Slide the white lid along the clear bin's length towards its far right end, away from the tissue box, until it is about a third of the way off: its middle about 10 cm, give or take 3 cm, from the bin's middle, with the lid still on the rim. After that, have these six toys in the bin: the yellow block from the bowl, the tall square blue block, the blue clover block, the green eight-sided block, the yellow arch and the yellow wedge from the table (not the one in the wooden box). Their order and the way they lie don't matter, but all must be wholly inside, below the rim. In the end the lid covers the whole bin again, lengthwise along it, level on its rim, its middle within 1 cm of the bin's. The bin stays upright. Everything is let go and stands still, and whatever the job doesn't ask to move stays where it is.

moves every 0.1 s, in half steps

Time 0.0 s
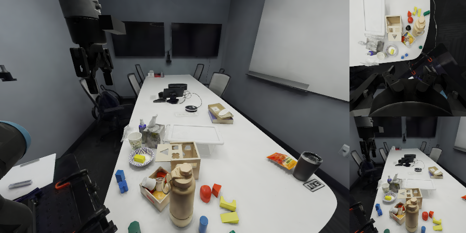C526 R449524343502600500503500400085

R506510514
R514520528
R530546564500502500500
R541566589
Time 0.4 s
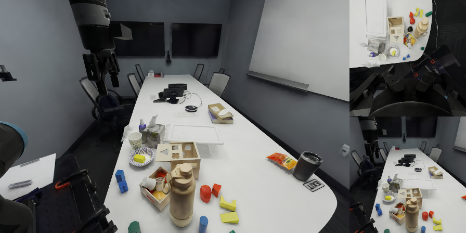C526 R452529351502600500502500400085

R550582612500504503500
R551584613500506503500
R554586616500506503500
R553586617499506501500
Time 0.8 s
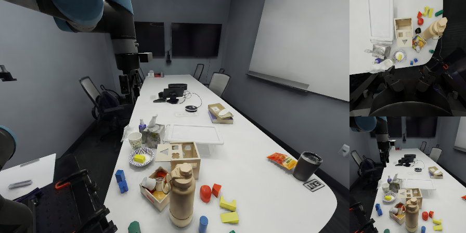C526 R462544372501600500499500400085

R553584617499506501500
R553584617499508501500
R553586614500508500500
R553588614501506501500
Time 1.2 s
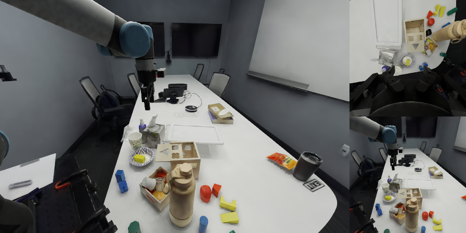C526 R473559394501600500494500400085

R551592613500506503500
R550594612500506503500
R548600607499506501500
R545604602
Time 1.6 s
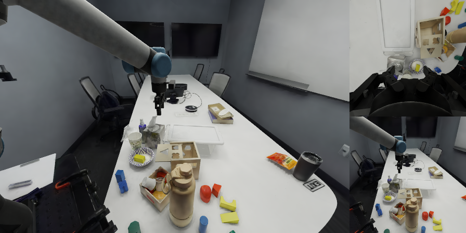C526 R482576414500600500491500400085

R537602582499504501500
R527598564
R513572532
R504552516
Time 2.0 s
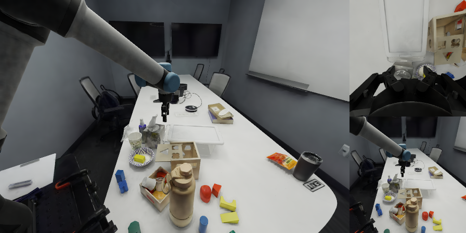C526 R487592425500600500489500401085

R497524503
R496514501
R496506499
R497506500
R497506500
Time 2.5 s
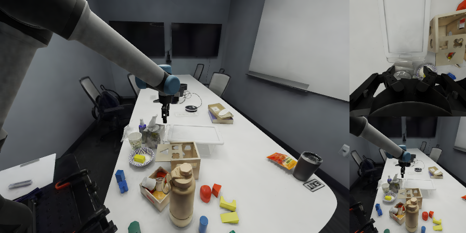C526 R487594425500600500489500401085

R497504500
hold
hold
R499512501
R499522504
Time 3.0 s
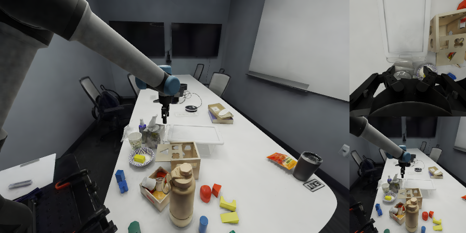C526 R487595425500600500489500401085

R496550513
R496570518
R494582520500498500500
R497578517
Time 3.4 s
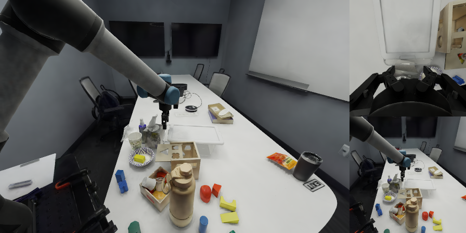C526 R486607428500600499490499401085

R497564511
R499552507
R500536503
R501526501
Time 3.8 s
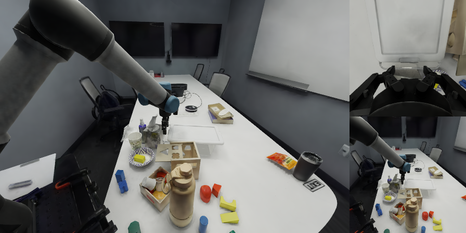C526 R486616429500600500490500400085

R511514500
R523506497
R547500496
R566500493
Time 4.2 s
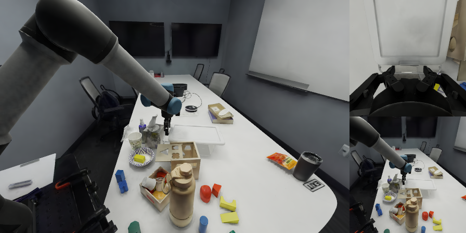C526 R491618429500600500490500400085

R579500491
R581500490
R574500491
R569500493
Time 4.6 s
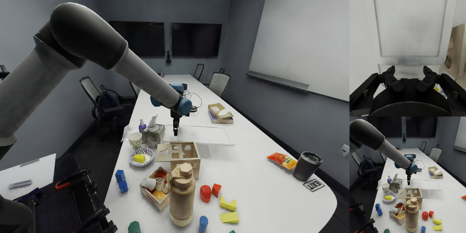C526 R504618428500600500490500400085

R549500493
R535500493
R513492496
R501486499
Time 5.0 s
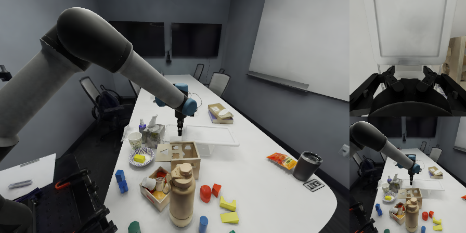C526 R509617427500600500490499400085

R494482500
R494480500
R497484500
R499488501
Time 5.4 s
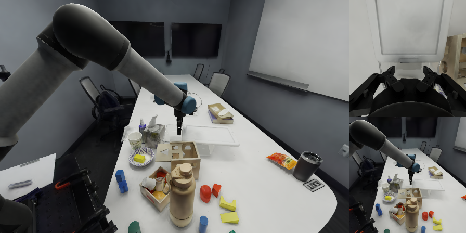C526 R508616427499600499490499400085

R501492501
R501492501
R503494500
R500496500
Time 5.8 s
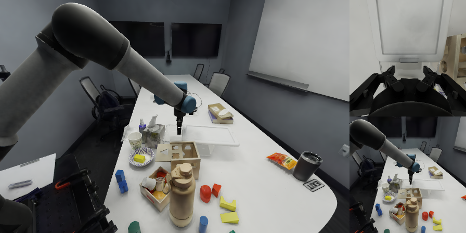C526 R508615427500600500490499400085

hold
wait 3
R503482500
R503464500
R511440483
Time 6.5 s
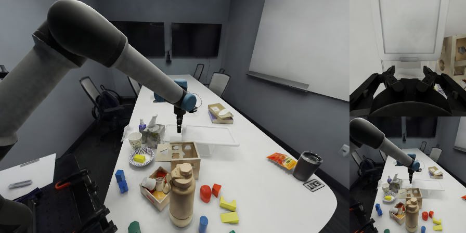C526 R508611427500600500490500400085

R518426465
R542444424499504501493
R558470394496506501493
R570494370493510501487
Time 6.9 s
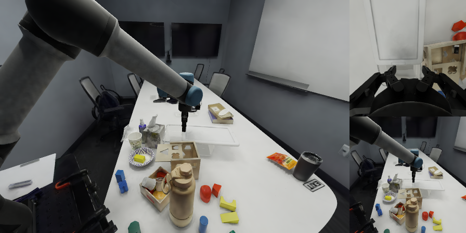C526 R516602413499600498488498401077

R569496365493512501493
R569500365493514501488
R569500365492514503494
R569500365492514503488
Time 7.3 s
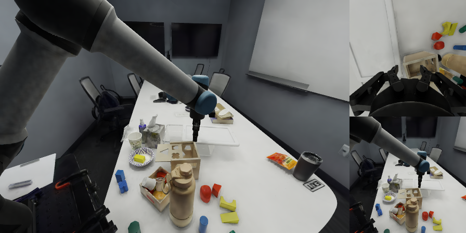C526 R529601388498600494479493402065

R569498365492516503493
R569498365492516503488
R569498365492514503494
R570500364493512501488
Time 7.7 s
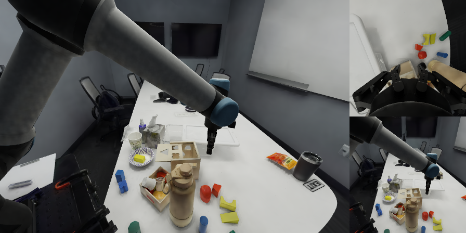C526 R542600364496599489470488405052

R569504365493512501494
R563530371493510501489
R558552377494508503495
R538578408497504503495
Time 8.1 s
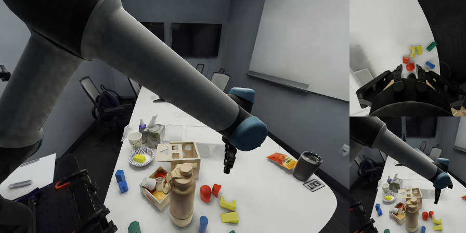C526 R553605341495599486465485408041

R522588435
R506576469
R500556480
R497530494
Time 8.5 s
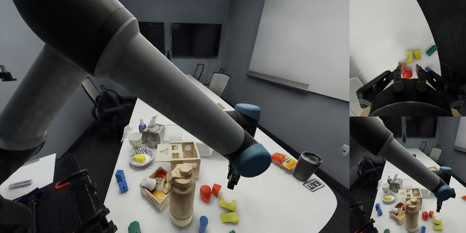C526 R555616335495599485464485408041

R497518494
R497510497
R497510497
R497510497
R497510497
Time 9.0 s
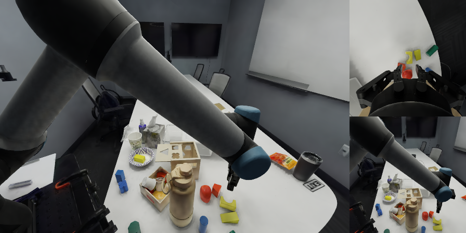C526 R555617335494599485465484408041

R499506499
R499504499
hold
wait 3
R501510496
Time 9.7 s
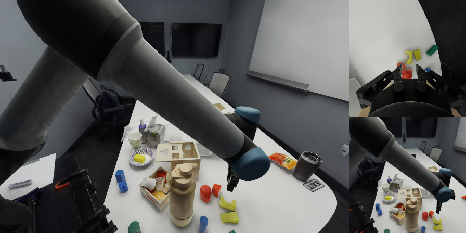C526 R555618335494599485465484408041

R501520493
R501548484
R500568477
R500580475
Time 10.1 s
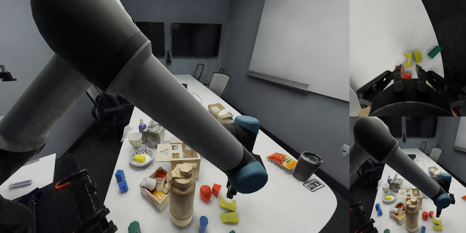C526 R555627332494599485465484408041

R499578479
R497568486
R496558490
R497540494
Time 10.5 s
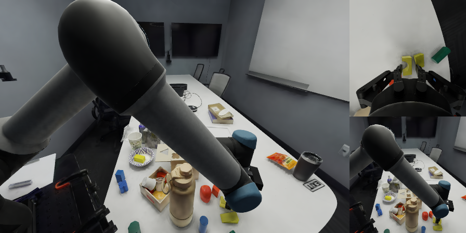C526 R555639329494599485465484408041

R499530496
R499514499
R500504500
R500496500501502499460
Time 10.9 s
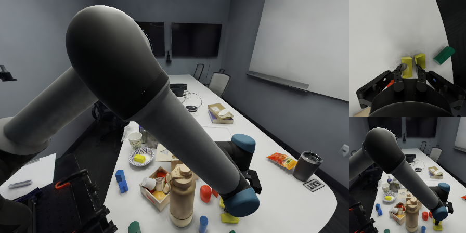C526 R554642329494599485465484408040

R503494500501502499460
R503492500500502500461
R501492501500500500476
R500494503500500500482
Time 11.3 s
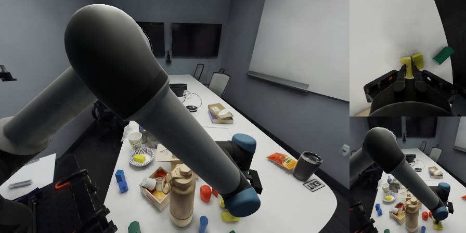C526 R555641329494599486464484408015

R500496503500500500484
R500496503500500500485
R499498501500500500485
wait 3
R501480504
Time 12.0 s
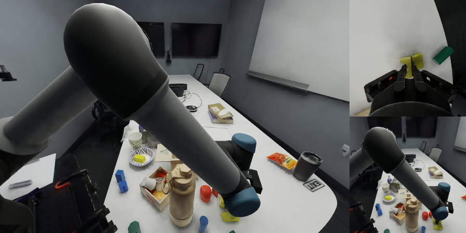C526 R555641329494599486464484408015

R501462507
R504418516
R506386523
R499360541
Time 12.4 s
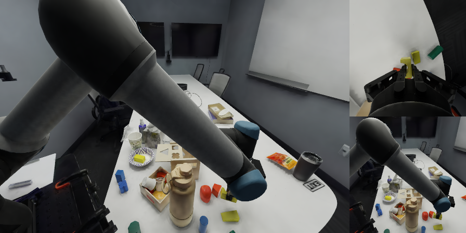C526 R554626331493599485464484408014

R490360555
R472374582504496496490
R459388598507494496490
R442414615511492494490
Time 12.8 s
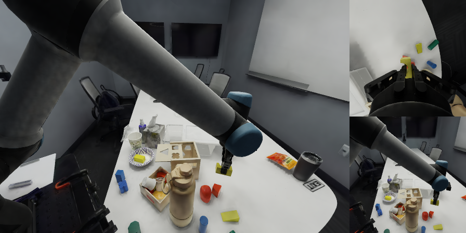C526 R549605346495599488466487407014

R437430620513490496490
R430450627516488496490
R428456629516488496490
R427466630517488494490
